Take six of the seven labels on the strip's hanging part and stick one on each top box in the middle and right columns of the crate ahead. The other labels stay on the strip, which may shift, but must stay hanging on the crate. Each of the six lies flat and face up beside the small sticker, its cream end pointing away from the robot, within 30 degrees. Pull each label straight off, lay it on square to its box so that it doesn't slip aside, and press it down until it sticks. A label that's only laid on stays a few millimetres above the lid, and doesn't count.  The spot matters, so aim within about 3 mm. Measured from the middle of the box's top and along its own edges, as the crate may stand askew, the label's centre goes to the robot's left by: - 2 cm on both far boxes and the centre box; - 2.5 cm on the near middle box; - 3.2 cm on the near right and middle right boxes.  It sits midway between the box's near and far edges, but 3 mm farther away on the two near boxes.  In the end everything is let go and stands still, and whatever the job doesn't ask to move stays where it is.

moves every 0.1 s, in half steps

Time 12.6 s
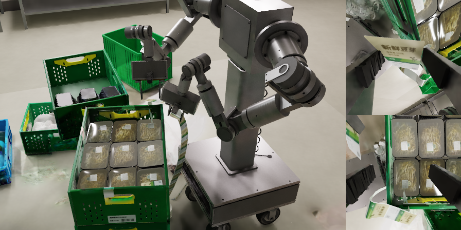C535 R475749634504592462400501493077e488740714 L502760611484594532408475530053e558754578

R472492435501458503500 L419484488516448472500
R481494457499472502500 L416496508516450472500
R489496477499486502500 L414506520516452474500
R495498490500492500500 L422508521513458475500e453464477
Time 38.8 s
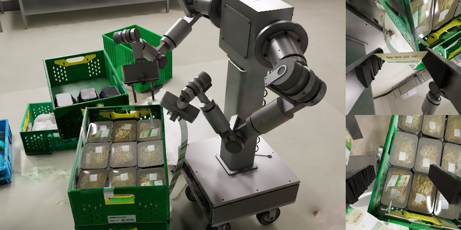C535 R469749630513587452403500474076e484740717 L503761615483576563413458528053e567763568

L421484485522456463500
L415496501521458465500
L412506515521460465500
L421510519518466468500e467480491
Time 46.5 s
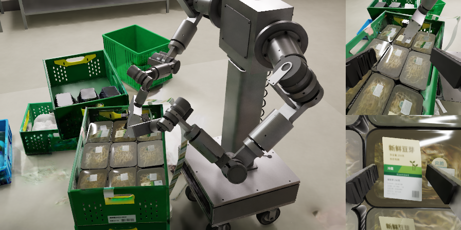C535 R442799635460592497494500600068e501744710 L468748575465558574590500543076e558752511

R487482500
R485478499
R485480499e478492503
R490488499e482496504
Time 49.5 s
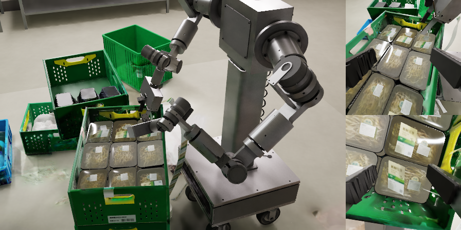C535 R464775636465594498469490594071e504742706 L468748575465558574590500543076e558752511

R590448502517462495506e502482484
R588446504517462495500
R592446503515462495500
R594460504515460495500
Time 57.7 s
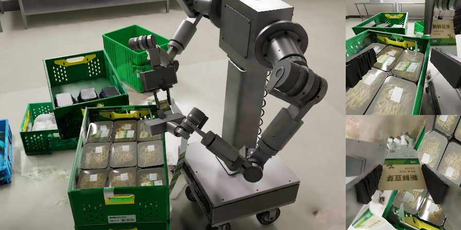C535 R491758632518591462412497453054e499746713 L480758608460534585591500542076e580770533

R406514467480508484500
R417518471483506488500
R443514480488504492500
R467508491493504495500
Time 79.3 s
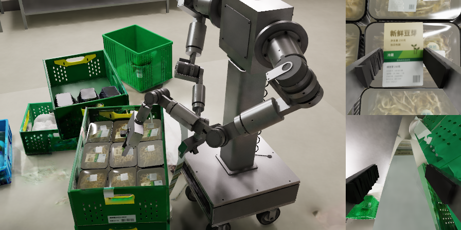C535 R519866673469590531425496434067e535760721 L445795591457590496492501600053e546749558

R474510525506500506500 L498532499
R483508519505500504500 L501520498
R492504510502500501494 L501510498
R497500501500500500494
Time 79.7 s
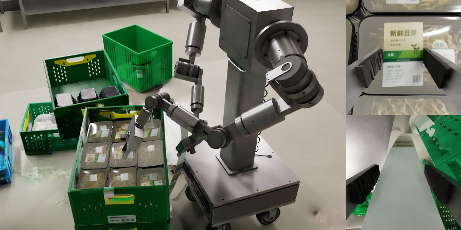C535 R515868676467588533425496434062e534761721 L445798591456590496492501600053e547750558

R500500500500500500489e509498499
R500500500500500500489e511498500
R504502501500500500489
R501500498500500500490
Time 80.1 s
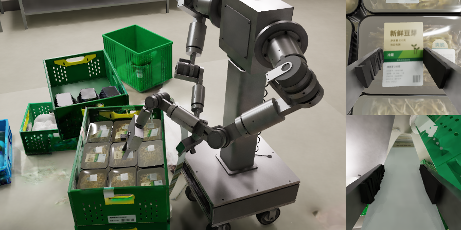C535 R516868676466588533425496434049e535761721 L445798591456590496492501600053e547750558

R498500499500502500494
R500500500500500500495
hold
R500500500500500500506
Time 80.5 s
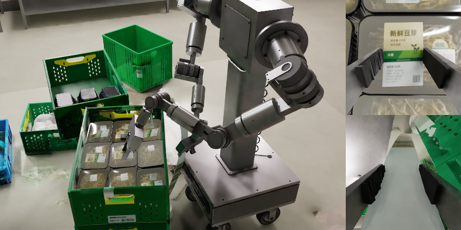C535 R515868676466588533425496434047e535760721 L445798591456590496492501600053e547750558

L500500500500500500515
L500500500500500500515
hold
hold
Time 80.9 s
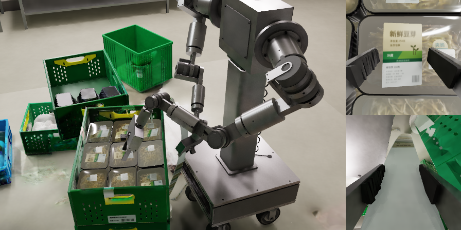C535 R515868676466588533425496434047e535760721 L445798591456590496492501600068e547750558

L496490501
L492482499
L489478500
L489478500
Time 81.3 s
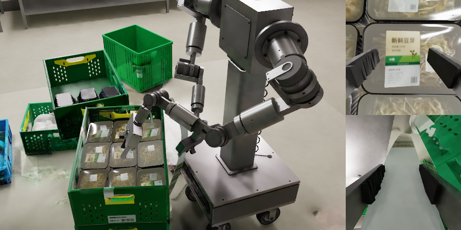C535 R515868676467588533425496434047e535760721 L443795591456590495492501600068e545748558

L494488500e491492490
Le497498490
hold
hold
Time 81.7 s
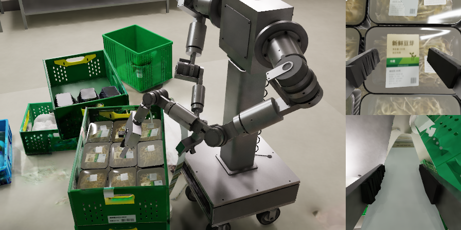C535 R515868676467588533425496434047e535760721 L443794591456590496492501600068e544747557

hold
L500500500500500500494
L498500499500500500494
L498500499500500500489
L500500500500500500489
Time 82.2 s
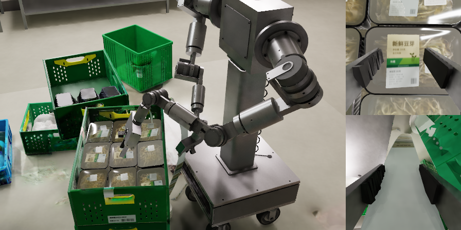C535 R515868676467588533425496434047e535760721 L442794591456590496492501600055e544747557

L500506500500500500489
L500514500500500500489
L500518500500500500489
L500520500500500500489
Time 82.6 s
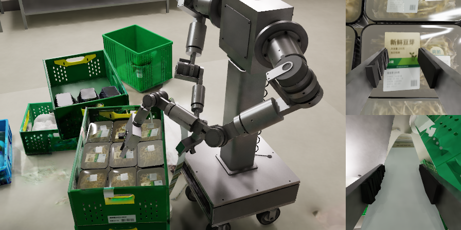C535 R515868676467588533425496434047e535760721 L442797591456590496492501600039e545748557

L501520498500500500490
L501518498500500500494
L501510498
L500502500
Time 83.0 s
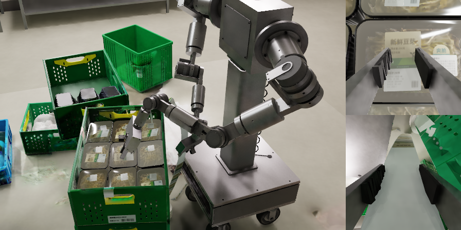C535 R515868676467588533425496434047e535760721 L442800591456590496493501600032e546749557

hold
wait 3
R500498500
R500496500
R500496500
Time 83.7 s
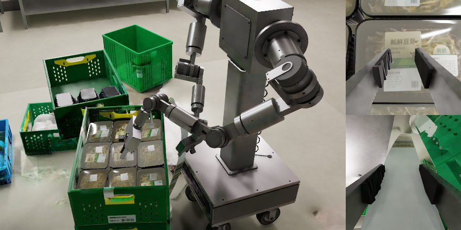C535 R516867676467588533425496434047e535761721 L442800591456590496492501600032e546749557

R500496500
R500496500
R500496500
R500496500
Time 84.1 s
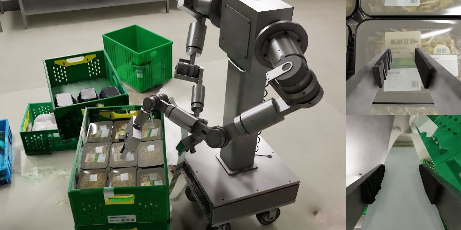C535 R516866676467588533425496434047e535761722 L442800591456590496492501600032e546749557

R500494500
R500496500
R500496500
R499494502
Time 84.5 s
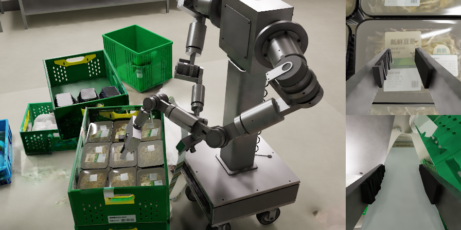C535 R516866676467588533425496434047e535762722 L442800591456590496492501600032e546749557

R500496500
R500496500
R500494500
R500496500
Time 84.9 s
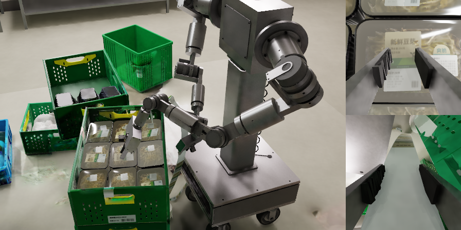C535 R516864676467588533425496434047e535762723 L442800591456590496492501600032e546749557

R500496500
R500496500
R500496500
R500494500
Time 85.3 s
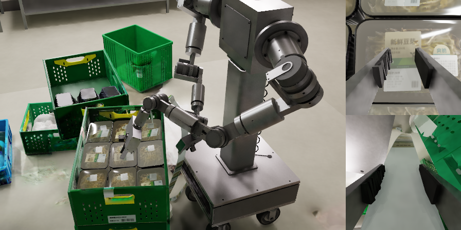C535 R516863676467588533425496434047e535763724 L442800591456590496492501600032e546749557

R499494502
R498496499
R500496500
R500494500
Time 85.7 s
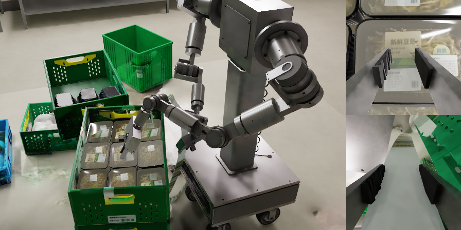C535 R516862676467588533425496434047e534763724 L442800591456590496492501600032e546749557

R500496500
R500496500
R500496500
R500496500
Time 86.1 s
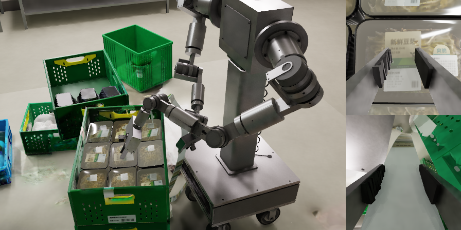C535 R516862676467588533425496434047e534763725 L442800591456590496492501600032e546749557

R500494500
R500494500
R500496500
R500496500
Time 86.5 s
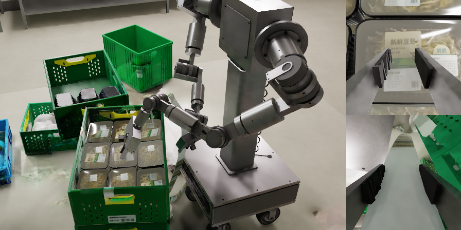C535 R516861676467588533425496434047e534764725 L442800591456590496492501600032e546749557

R499494502
R497496501
R500496500
R500496500
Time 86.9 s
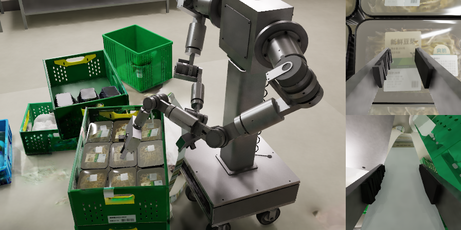C535 R516860676467588533425496434047e534764726 L442800591456590496492501600032e546749557

R500496500
R500494500
R500496500
R500496500
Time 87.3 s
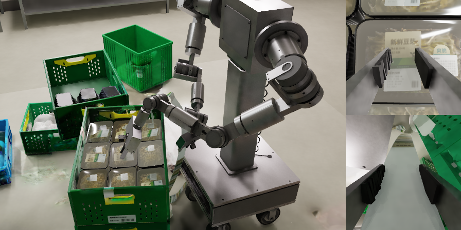C535 R516859676467588533425496434047e534764726 L442800591456590496492501600032e546749557

R500494500
R500496500
R498498499
R496500499499500502500
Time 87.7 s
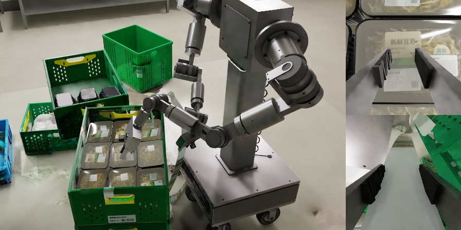C535 R516858676467588533425496434047e534764726 L442800591456590496492501600032e546749557

R494502498
R496500499
R496500499499500502500
R494500498
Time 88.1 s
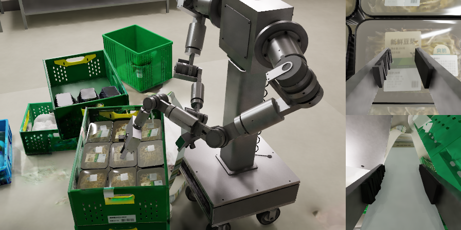C535 R515859676466588533425495434047e534764726 L442800591456590496492501600032e546749557

R496500499
R496500499499500502500
R494500498
R494500498499500504500
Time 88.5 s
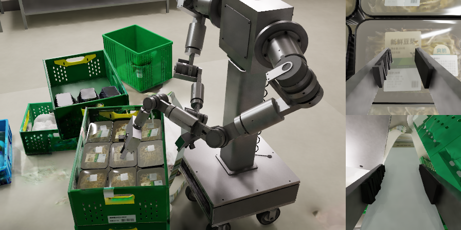C535 R514859676465588532425494434047e534764726 L442800591456590496492501600032e546749557

R494500498
R500500500
R500500500
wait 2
R504498501501500498500 L504488499
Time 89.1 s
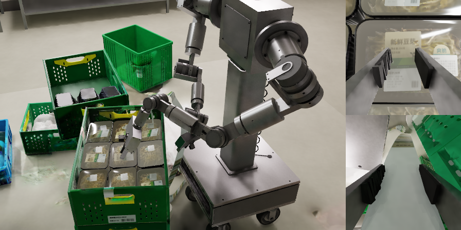C535 R514859676464587532425494434047e534764726 L443799591456590496492501600032e546749557

R508496501501502496500 L509474499
R508496501501500496500 L520446503
R508496503501500496500 L532422505
R504498501 L548416528503506499500
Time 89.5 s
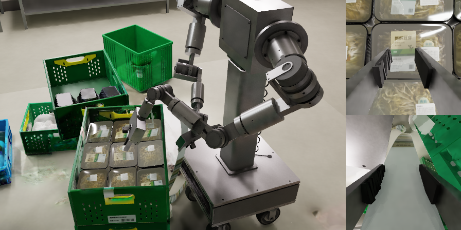C535 R515858676466588533425496434047e534764726 L449786592457590496493501600032e545748558

L560414547506510496500
L566420559506512494535
L569426569506512494535
L570430572506512494510
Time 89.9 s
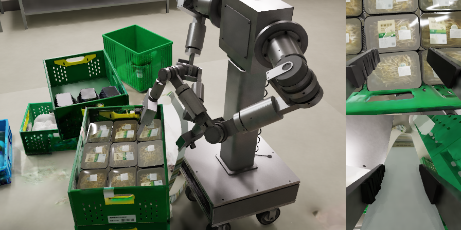C535 R515858676466588533425496434047e534764726 L465769605462592504502497600067e545746564

L570430572506514494500
L570430572506514494500e484474533
L570432572506512494500e482468532
L569440573506514494500
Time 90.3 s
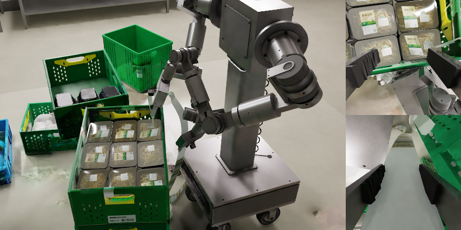C535 R515858676466588533425496434047e534764726 L479756619467594511510492599067e543742571

L574448579507514492500
L578468585507514492500
L580484590507516492500e507488534
L580508590507514492500e510498520
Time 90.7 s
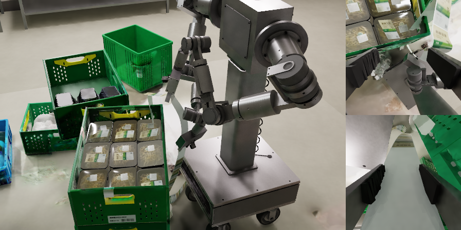C535 R515858676466588533425496434047e534764726 L499749640476595520522485596067e545739583

L574526586506512494500
L564544582505512493500
L553556578504512495500e518514504
L521566554501506496500e500512481
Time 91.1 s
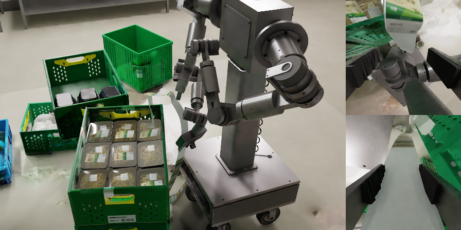C535 R515858676466588533425496434047e534764726 L511757657481595526530480593067e550741587

L490574528
L488554517
L493534508e485498476
L497516503e483494477
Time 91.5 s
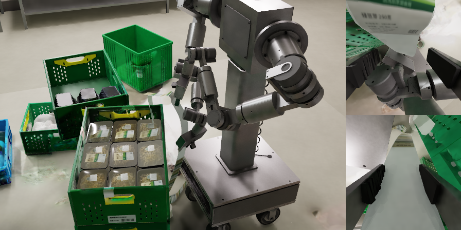C535 R515858676466588533425496434047e534764726 L509769662482595525529481594067e549743583

L495504496
hold
hold
R501500503 L497510503
R503500503 L495518507
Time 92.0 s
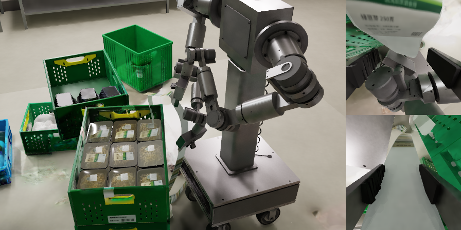C535 R516858676466588533425496434047e534764726 L508771662482595525529481594067e548743582

L495528507500502500500
L495536509e487498476
L495530507e481492476
L493520502
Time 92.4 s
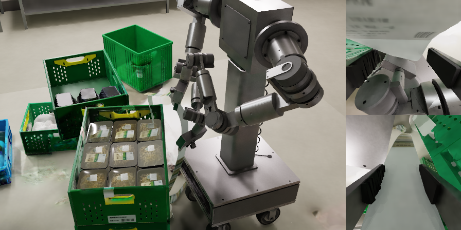C535 R516858676466588533425496434047e534764726 L507777664482595526530481593067e547743579

L497510501500500500494
L500502500500500500494
L500500500500500500489
L500500500500500500489
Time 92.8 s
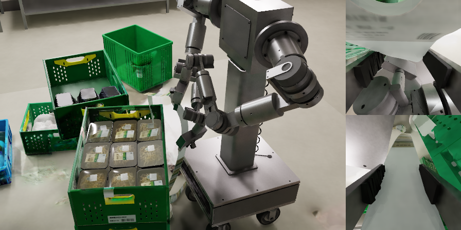C535 R516858676466588533425496434047e534764726 L507778664482595525530481593054e547743579

L500500500500500500489
L500500500500500500489
L500500500500500500489
L500500500500500500489
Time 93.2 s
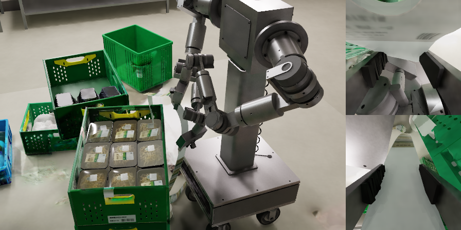C535 R516858676466588533425496434047e534764726 L507778664482595525530481593045e547743579

L500500500500500500489
L500500500500500500489
L500500500500500500494
L500500500500500500494
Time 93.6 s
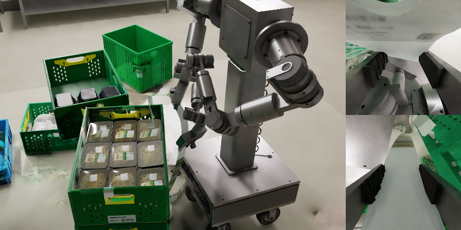C535 R516858676466588533425496434047e534764726 L507778664482595525530481593044e547743579

L500500500500500500494
L500500500500500500504
Le485490488
Le486490486
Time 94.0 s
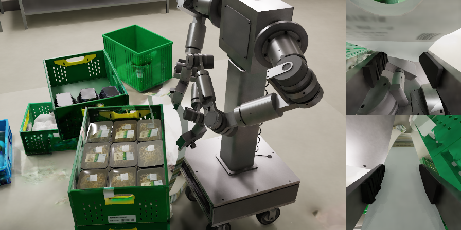C535 R516858676466588533425496434047e534764726 L507778664482595526530480593044e546742578

hold
hold
hold
hold
